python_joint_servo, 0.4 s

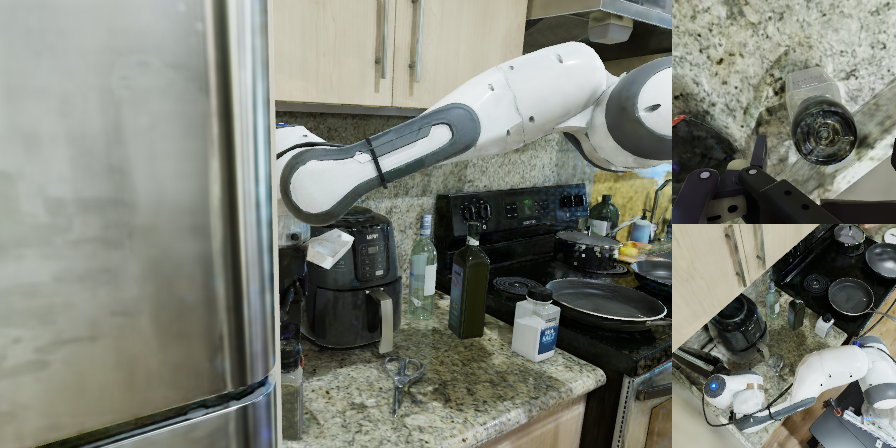R joints 26 26 25 -90 -12 114 1, 459 495 188, -1 -1 -100, -78 62 0, 88. Camera -160 655 522, 91 -37 -21, -37 -93 1
arm.servo_j([0.461, 0.453, 0.437, -1.572, -0.202, 1.995, 0.015])
arm.gripper.move(0.088)

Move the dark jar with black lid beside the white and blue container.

arm.servo_j([0.459, 0.486, 0.433, -1.629, -0.225, 2.090, 0.032])
